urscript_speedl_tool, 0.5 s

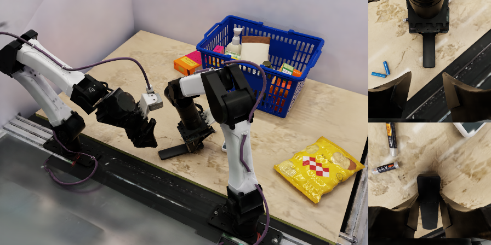R 25 933 901, 30 95 10, 36 -1 -93, 38. L -99 845 858, 76 58 30, 36 1 -93, 60. Camera 950, 0 68 74, 100 0 0

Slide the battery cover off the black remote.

speedl(in_tool([0.001, 0.000, 0.000, 0.00, -0.01, 0.00]), a=5) # right
rq_move(100) # right
speedl(in_tool([0.000, 0.000, 0.000, 0.00, 0.00, 0.00]), a=5) # left
rq_move(82) # left
